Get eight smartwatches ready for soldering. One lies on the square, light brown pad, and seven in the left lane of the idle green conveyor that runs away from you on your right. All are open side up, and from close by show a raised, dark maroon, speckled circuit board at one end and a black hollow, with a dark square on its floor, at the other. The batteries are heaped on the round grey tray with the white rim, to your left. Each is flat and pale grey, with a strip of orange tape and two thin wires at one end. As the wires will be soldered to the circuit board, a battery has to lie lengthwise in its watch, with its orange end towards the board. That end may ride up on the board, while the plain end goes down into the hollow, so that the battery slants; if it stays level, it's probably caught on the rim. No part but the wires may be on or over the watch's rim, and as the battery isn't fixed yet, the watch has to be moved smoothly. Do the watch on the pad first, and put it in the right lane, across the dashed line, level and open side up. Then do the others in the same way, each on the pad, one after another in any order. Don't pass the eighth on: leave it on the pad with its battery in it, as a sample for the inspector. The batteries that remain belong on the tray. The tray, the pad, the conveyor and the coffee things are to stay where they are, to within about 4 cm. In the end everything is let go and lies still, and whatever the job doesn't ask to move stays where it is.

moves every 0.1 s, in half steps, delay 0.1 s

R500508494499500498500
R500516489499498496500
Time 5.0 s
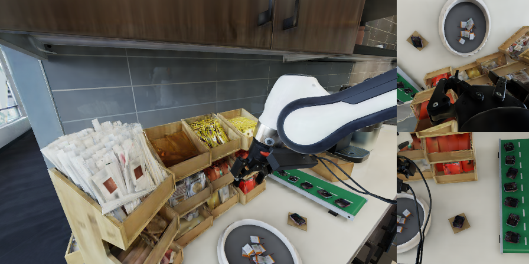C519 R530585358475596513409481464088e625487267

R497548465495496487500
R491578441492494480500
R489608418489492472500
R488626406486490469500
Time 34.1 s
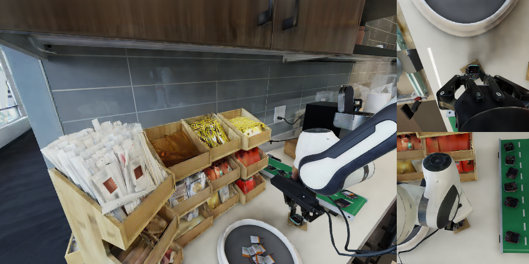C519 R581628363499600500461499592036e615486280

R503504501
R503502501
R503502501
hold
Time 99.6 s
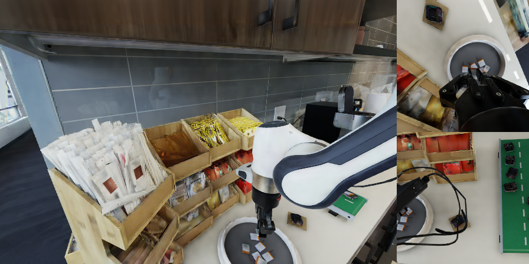C519 R542616343500600499477499403021e617486279

R633498557504650499490
R632498555504650499490
R631500553504652499490
R628502552501650497490
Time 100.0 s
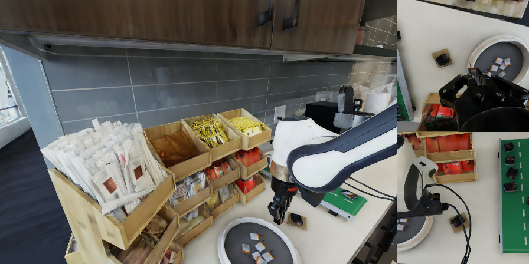C519 R560616353500600499417499445021e620486274

R626504551501648497490
R602518541501622497490
R583534529501598497490
R549548515502562499490
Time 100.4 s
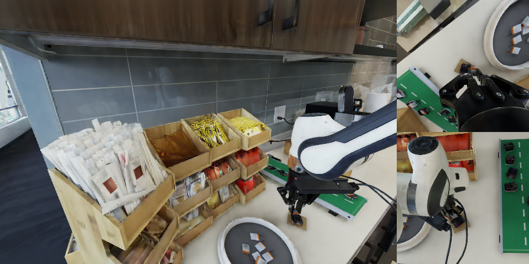C519 R578616361500600499401500511021e620486272

R525560507504536499490
R509558505504518499490
R504550505502510499490
R503536507504508499490
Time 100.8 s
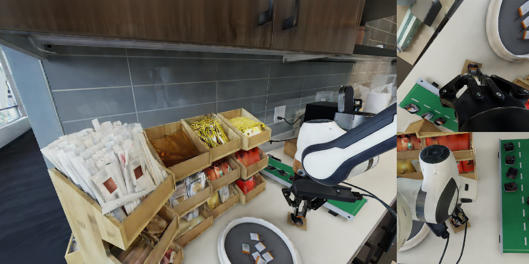C519 R582622362499600499404500528021e619486275

R501526508504506499490
R501518508504506499490
R502514506504506499490
R502512506504504499490
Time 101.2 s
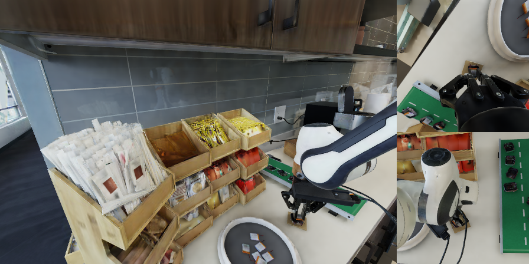C519 R582624362499600498404500529021e618486277

R503512507504504499490
R503512507
R504512505
R503510503
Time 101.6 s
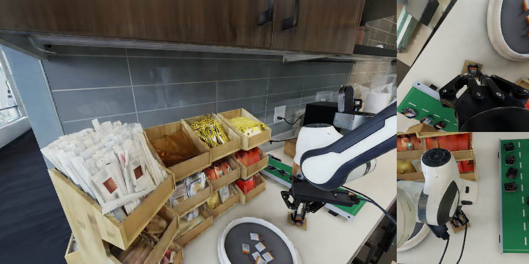C519 R582625363499600499405499531021e618486278

R503506501
hold
hold
R503498501
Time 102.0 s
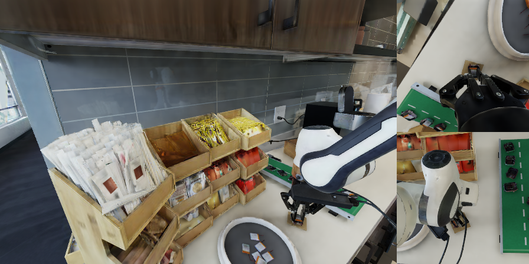C519 R582626363499600500405500532021e617486279

R503498501
hold
hold
hold
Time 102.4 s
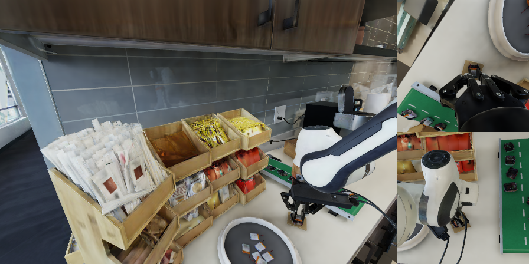C519 R582626363500600500405500531021e617486279

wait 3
R499498498
R497500497
R497500497
R497500497
R497500497
R497500497
R497500497
R497500497
hold
hold
R499502498500500500527
R497502499500500500527
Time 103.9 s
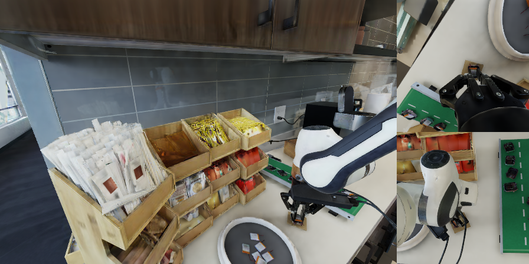C519 R582626363500600500405500531021e617486279

R497500499500500500527
R497500499500500500518
R498506501500500500509
R498512501
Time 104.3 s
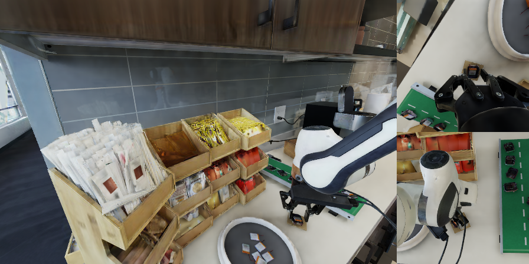C519 R581626362500600500405500531048e617486279

R498516501
R498522501
R498520501
R499516503
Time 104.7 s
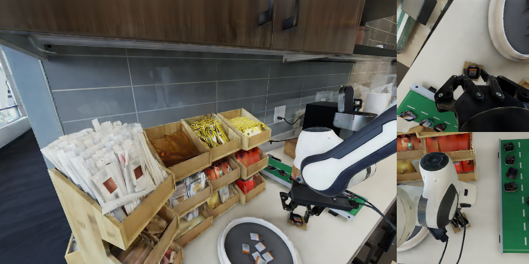C519 R581627362500600501405500531048e617486279

R499512503
R498508505
R498506505
R498506505
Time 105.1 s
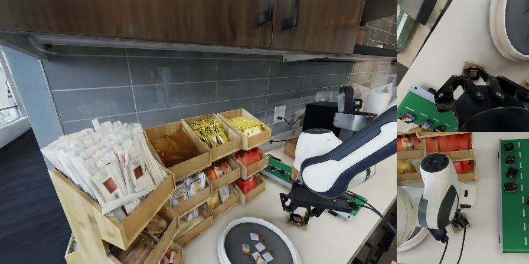C519 R581628362500600501405500531048e616486281

R498504505
R498502505
R498500505
R498498505
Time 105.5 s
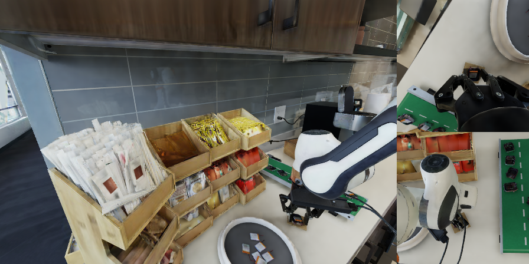C519 R581629362500600500405500531048e616486282

hold
hold
hold
hold
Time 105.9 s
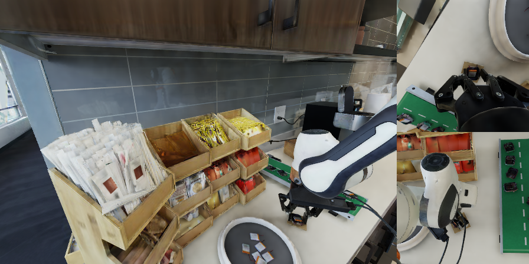C519 R581629363500600500405500531048e616486282

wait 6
R504500499500500500460
R504500499500500500460
R504500499500500500460
R504500499500500500464
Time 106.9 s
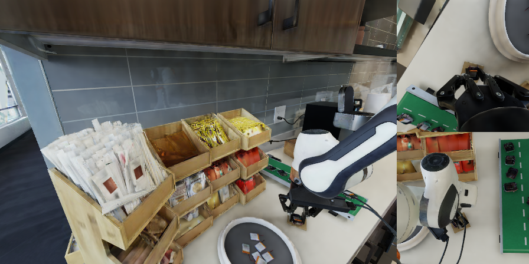C519 R581629363500600500405500531036e616486282

R504494499500500500464
R504490499500500500464
R504466499
R504442499
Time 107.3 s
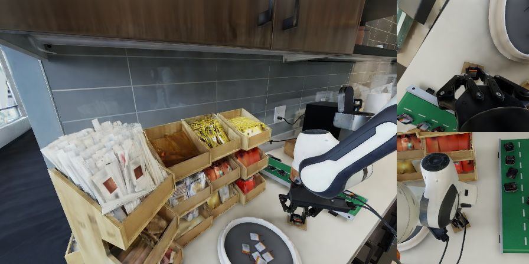C519 R581629363500600500405500531036e616486281

R509416512
R516400524
R539412555
R561430583
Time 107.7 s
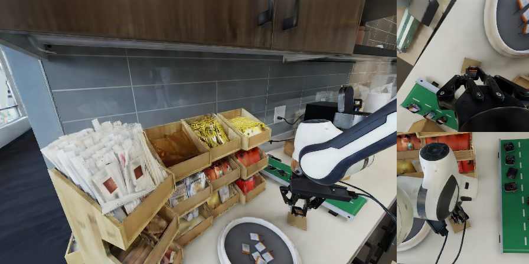C519 R582620365501600500405501532036e618486276

R581458612
R591482632
R594498643
R593510652494496500490
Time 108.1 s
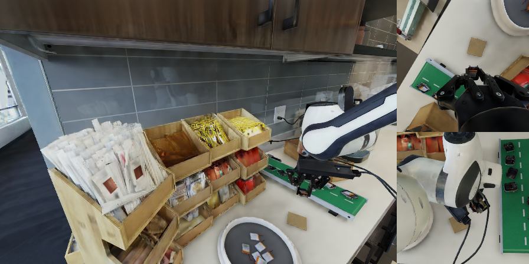C519 R595611380500600503406499533036e619486278

R590514656494496500490
R588514661494496500490
R584514656496494500490
R581512653496494500490
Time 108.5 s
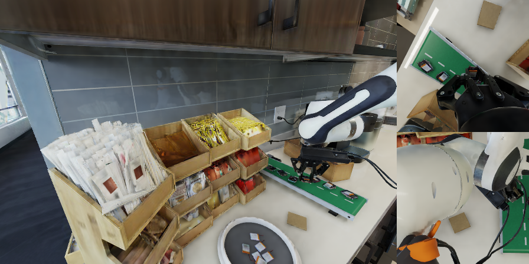C519 R610611401500600502406500534036e619488295

R561512626496494500490
R545510603496494501490
R521520569497494503490
R502526542497496503490
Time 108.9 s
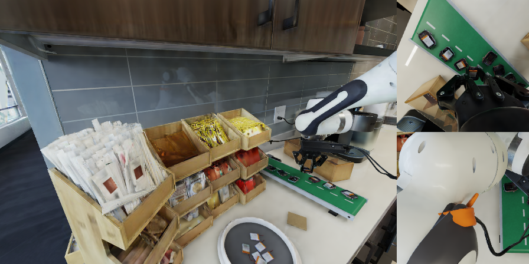C519 R622612418502600501406502534036e619492310

R492536523498496505490
R486542514498496505490
R486536512500496504490
R485530517502496506490
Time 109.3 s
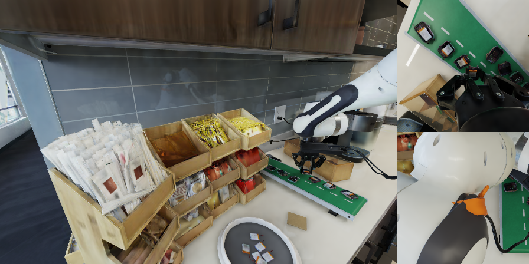C519 R624617420503600498406503533036e619494315

R486522519504496505490
R486516519505496507490
R485512517505496507490
R484512515505496507490
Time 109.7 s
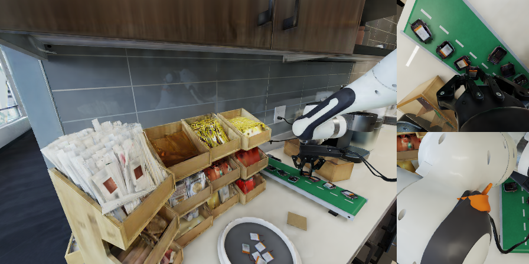C519 R624620420503600498406503533036e619495317

R484512515504496505490
R486512514504498505490
R486512514504498505490
R486512514504498505490
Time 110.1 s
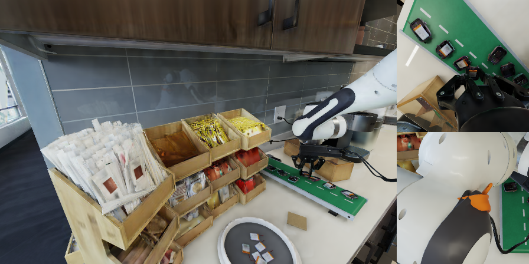C519 R624620420503600498406503533036e619495317

R486510512504498505490
R487510510502496506490
R488504509
R491500506
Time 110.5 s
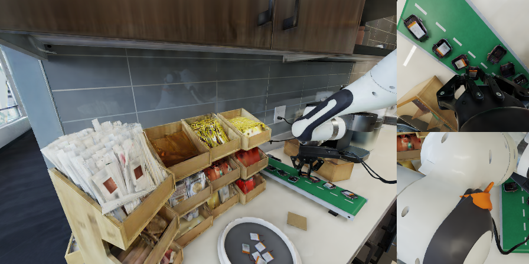C519 R623621421501600499405501532036e619496318

R495500504
hold
hold
hold
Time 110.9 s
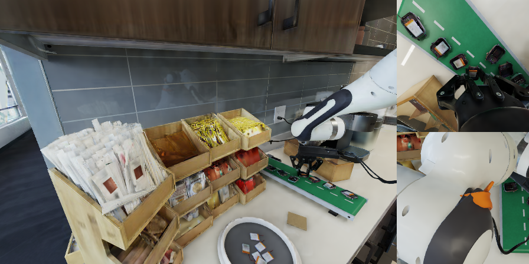C519 R622621422500600500405500532036e619496318

hold
R500500500500500500514
R500500500500500500511
R500490500500500500511
R502480499500500500506
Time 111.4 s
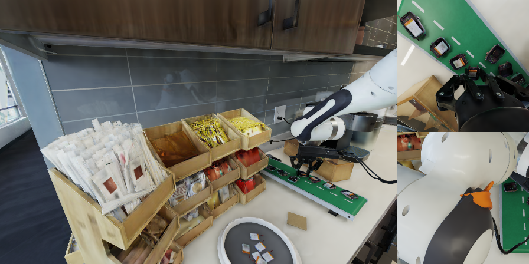C519 R622621422500600500405500531044e619496318

R502458499
R503440497
R489444494500492500500
R475452491500482500500
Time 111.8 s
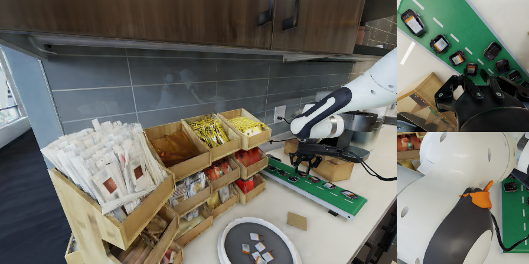C519 R621618424500600501405499531047e619496318

R439468494504460499500
R409480498508442499500
R394486504512434497500
R392490509514432497500
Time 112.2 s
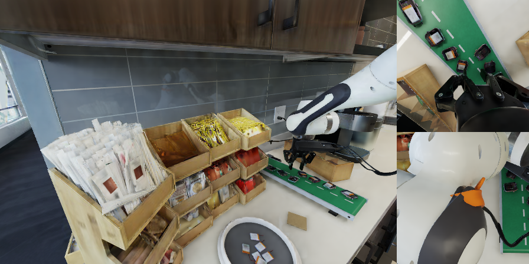C519 R612614426499600505401498511047e617495316

R426492504511448496500
R459496499507464495500
R491498495505480496500
R509500494502488495500
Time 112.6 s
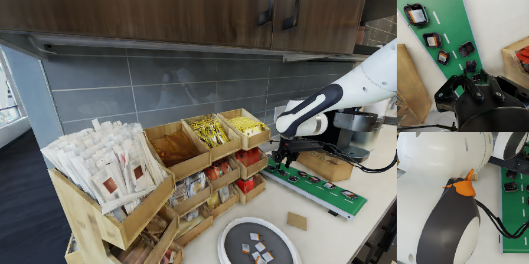C519 R598613428497600509401498485047e615495316

R512500493502494495500
R512500491
R512500491
R512500491
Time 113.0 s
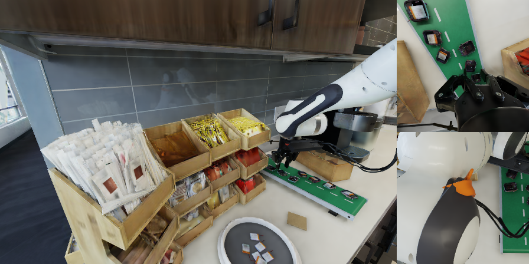C519 R598613428497599509402498482047e615495316

R510500492
R508498493
R506496493
R501494493
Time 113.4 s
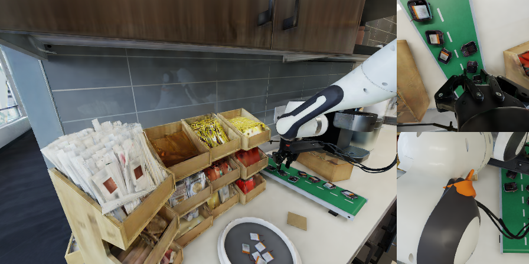C519 R599614428498600510402500481047e615495316

R500494494
R499494496
R499496496
hold
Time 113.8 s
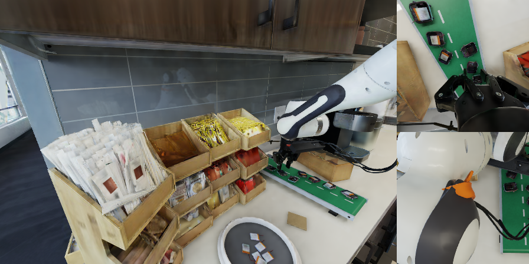C519 R599613427498599510402500481047e615495315

hold
hold
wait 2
R499506503500500500509
R498510505500500500509
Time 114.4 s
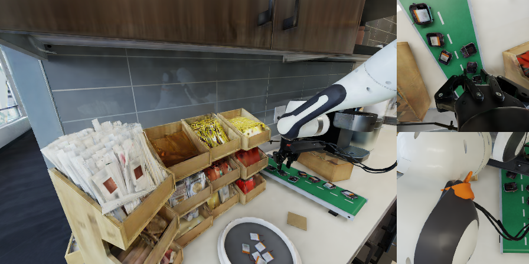C519 R599613427498599510402500482048e615494315

R498524505500500500507
R498536505
R498538505
R497536508
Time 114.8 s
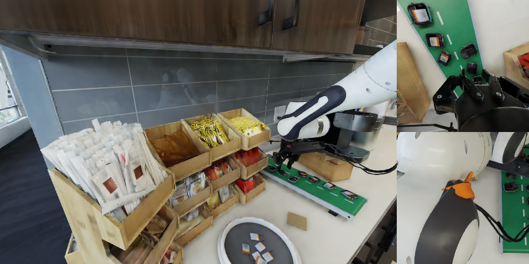C519 R599615426498599510402500482056e615495315

R497526510
R497518510
R497518510
R497520510
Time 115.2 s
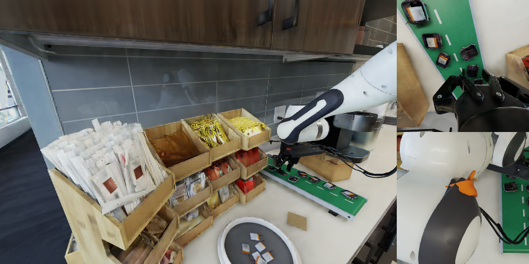C519 R599618426498599510402500482056e615495316

R497526510
R497528510
R497524510
R497520510
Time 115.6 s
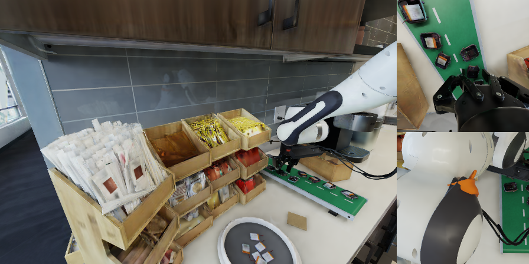C519 R599619426498599510402500482056e615496317

R497514510
R497510510
R497510508
R497510508
R497508508
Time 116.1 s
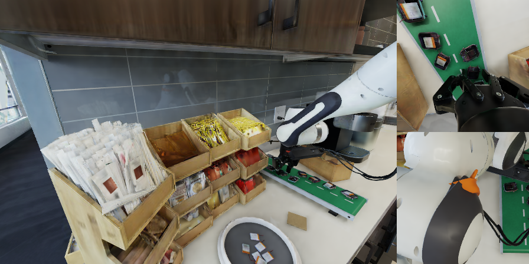C519 R599620426498599510402500482056e615496318

R499506507
R499504507
R499500507
R499498507
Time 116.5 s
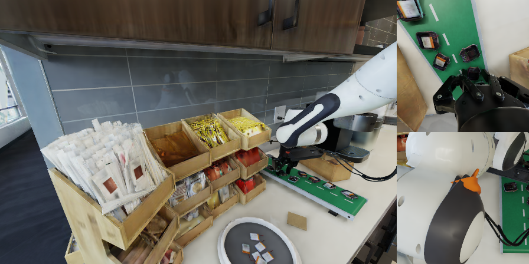C519 R599622426498599510402500482056e615497319

R500498504
hold
hold
hold
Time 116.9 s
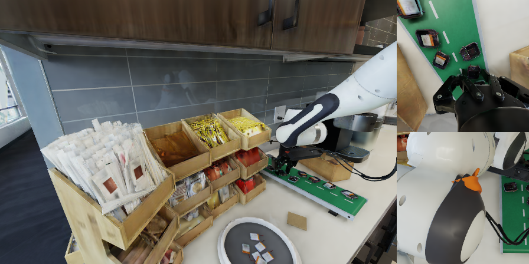C519 R599622427498599511402500482056e615497319

hold
R499500498498500501460
R499500498498500501460
R499500498498500501460
R501500497498500501460
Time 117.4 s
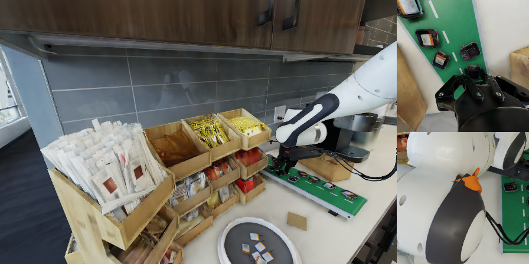C519 R599621428498599511402500482039e615497319

R500490496498500501464
R500478496498500501464
R500456496498498501464
R500436496
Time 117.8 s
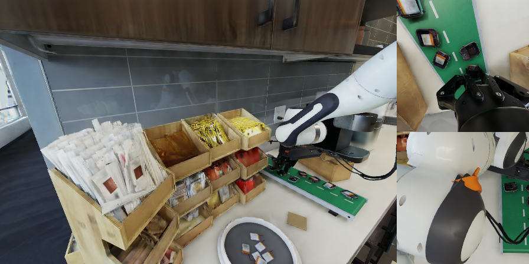C519 R599621428498599510402500482036e615497319

R494442470500480500490
R489454444499462498490
R475472389497424497490
R467484341495392498490
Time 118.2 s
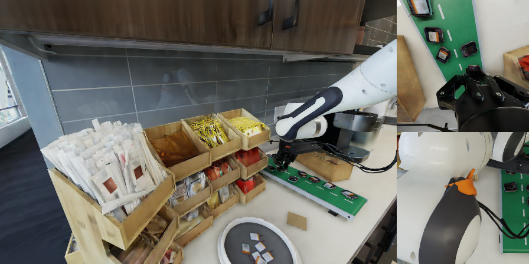C519 R597615426498600509404501471036e615495315

R461488306496370500490
R460484288496360501490
R462482280500356504490
R461480279500354506490
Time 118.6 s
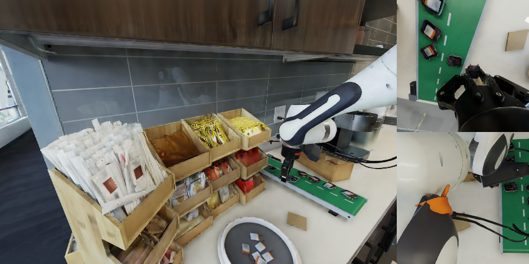C519 R590615404496600503441500419036e615490302

R463484289504362509490
R466488301504370511490
R478514347504402511490
R489536392504434511490
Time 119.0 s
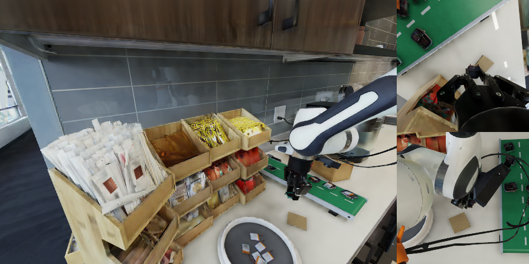C519 R583615376494600497507497400036e617486283

R499560438506464509490
R503576471506482509490
R504568488505492507490
R501554497505496507490
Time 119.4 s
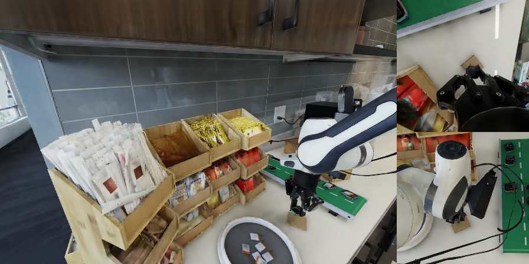C519 R582622365493600495527497404036e619486279

R499536503505498507490
R497522503505498507490
R498512501504498505490
R498508501506498504490
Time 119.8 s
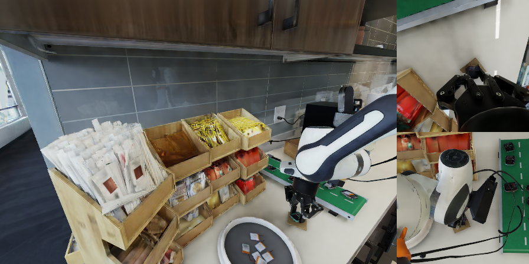C519 R583628365492600495528497404036e617486285

R498504501507498506490
R498502501507498506490
R500502500504498505490
R500502500504500505490
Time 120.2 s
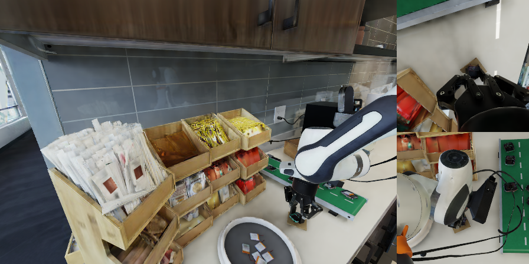C519 R582629365492600495529497404036e617486285

R500502500504500505490
R502502499504500505518
R501502497503500503518
R501490497503500501518
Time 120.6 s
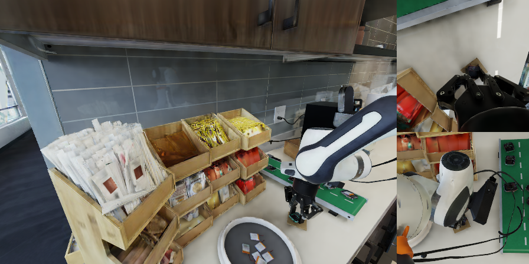C519 R582629366490599496529499404039e617486285

R499476498503500501512
R497444497
R498414494
R477410475499512498500
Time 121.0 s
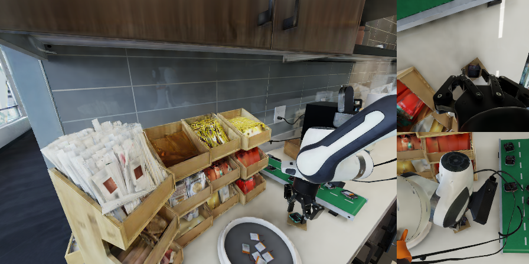C519 R582627366490599498529501404054e618486283

R460416458498524494500
R422442428499544492500
R394466402499560487500
R377484381499570487485
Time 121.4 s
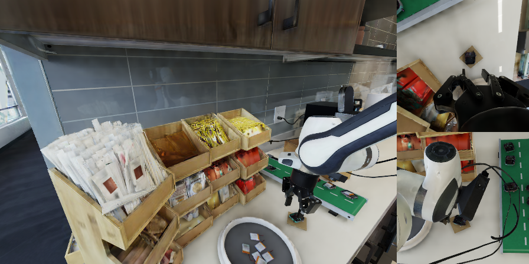C519 R574617361489599499516501401054e620486272

R372492373501576487485
R375492376502580488487
R375492382504582490500
R385492395505576491500
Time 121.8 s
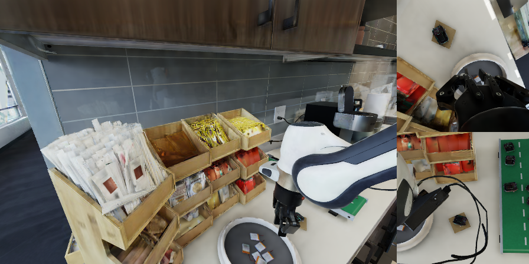C519 R552617342495600502480501402039e619487264

R388490407506572493500
R416490436504554494500
R441492459502538495500
R470496484499524496500
